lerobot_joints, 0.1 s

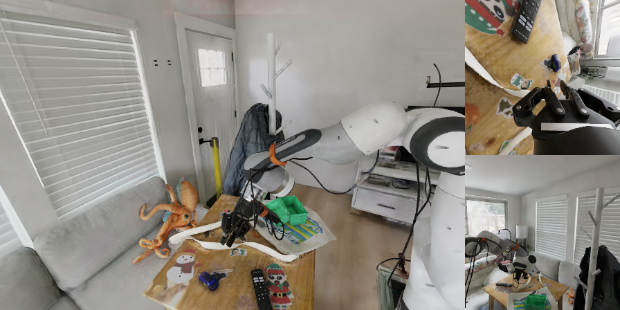R joints 4 3 -1 -127 61 131 -13, 579 154 78, 22 67 -71, 34 63 70, 31. Camera 251 590 619, 50 -78 -36, -85 -52 -6
{"j1.pos": 3.7, "j2.pos": 2.9, "j3.pos": -1.1, "j4.pos": -127.0, "j5.pos": 60.6, "j6.pos": 131.2, "j7.pos": -13.0, "grip.pos": 36}

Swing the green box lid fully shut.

{"j1.pos": 3.1, "j2.pos": -3.4, "j3.pos": -1.5, "j4.pos": -130.5, "j5.pos": 44.3, "j6.pos": 136.6, "j7.pos": 8.9, "grip.pos": 36}
